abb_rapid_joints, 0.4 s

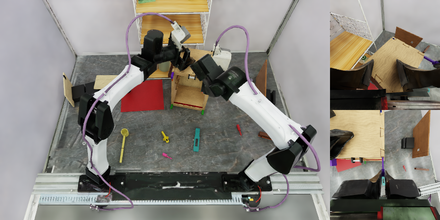R joints 40 87 95 -66 38 43, 305 -146 272, 72 -16 -67, -22 -97 0, 8. L joints -32 112 103 -5 29 10, 457 -67 289, 47 -86 -21, -88 -47 -4, 69. Camera -189 12 955, 50 2 -87, 0 -100 -3
T_ROB_R: MoveAbsJ [40.1,86.9,95.0,-66.1,37.5,42.7], vmax, fine, tool0;
T_ROB_R: g_MoveTo 8.4;
T_ROB_L: MoveAbsJ [-32.3,112.3,102.6,-5.1,28.5,10.1], vmax, fine, tool0;
T_ROB_L: g_MoveTo 69.3;

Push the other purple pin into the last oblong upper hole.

T_ROB_R: MoveAbsJ [39.6,87.2,95.2,-65.7,37.4,42.1], vmax, fine, tool0;
T_ROB_R: g_MoveTo 0.0;
T_ROB_L: MoveAbsJ [-32.4,113.0,102.3,-7.3,28.9,10.1], vmax, fine, tool0;
T_ROB_L: g_MoveTo 70.4;
